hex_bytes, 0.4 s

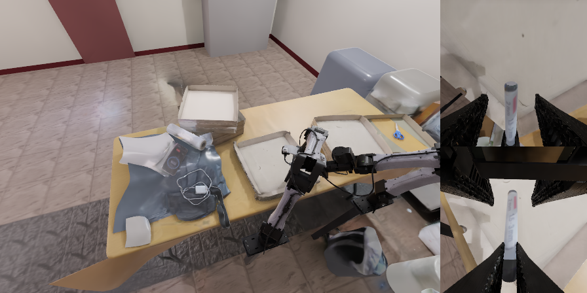R 468 846 520, -72 64 27, 35 0 94, 15. L 398 836 547, -13 99 5, 35 0 94, 64. Camera 950, 0 78 62, 100 0 0

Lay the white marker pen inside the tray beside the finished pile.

6BE85867B7D77FE837FFF8FD7FC6987E281783E52F
